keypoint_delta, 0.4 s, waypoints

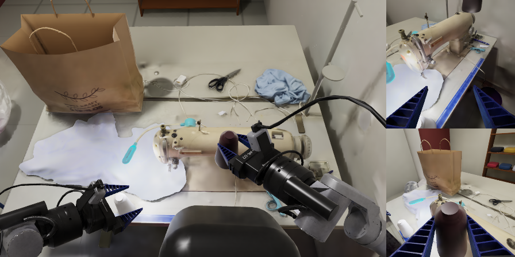R 70 639 428, -63 22 75, 77 2 64, 49. L -193 777 331, 76 37 53, 57 0 -82, 80. Camera 1021, -2 81 59, 100 3 0

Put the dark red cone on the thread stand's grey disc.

R581463571595500574540498505 L501500500502500495497500503
